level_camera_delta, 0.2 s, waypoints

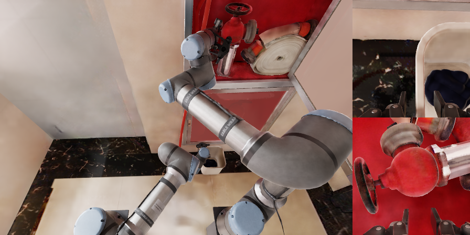R 182 383 790, 45 26 86, -32 94 -12, 32. L 188 1390 639, 5 95 31, 100 -6 3, 40. Camera 1570, -2 79 62, 100 2 0

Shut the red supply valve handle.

R484578483484506541499 L500500500500500500501
